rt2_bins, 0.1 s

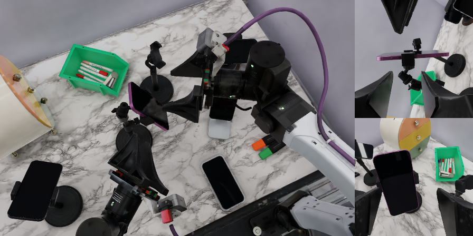R 364 -120 305, 55 83 -10, 82 -56 -16, 89. L 285 -15 273, 60 -79 10, -33 -35 -88, 43. Camera 121 -16 853, 30 -15 -94, -41 -91 1

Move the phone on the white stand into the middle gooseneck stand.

0 126 122 124 127 125 113 1 128 128 128 128 128 128 132
